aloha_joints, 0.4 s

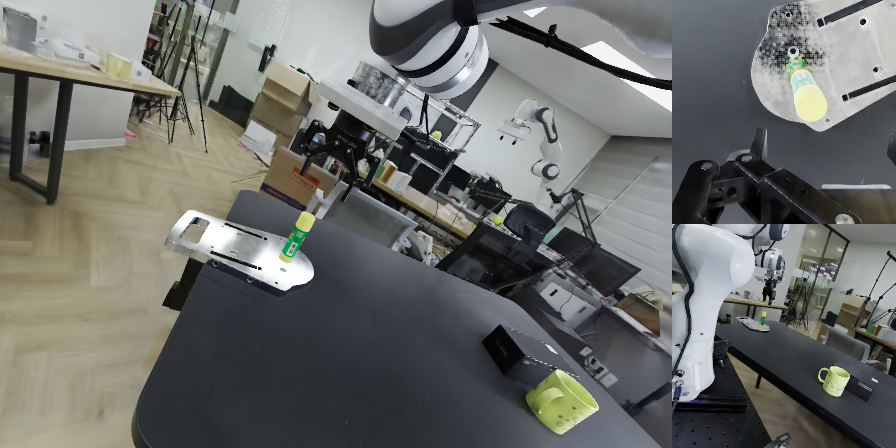R joints 43 45 7 -72 -6 118 52, 511 555 175, 2 1 -100, 3 100 1, 84. Camera 2 487 318, 94 2 -35, 20 -86 48
[0.742, 0.781, 0.128, -1.262, -0.111, 2.064, 0.912, 1.00]

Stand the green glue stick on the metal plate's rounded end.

[0.737, 0.782, 0.135, -1.243, -0.100, 2.021, 0.904, 0.99]
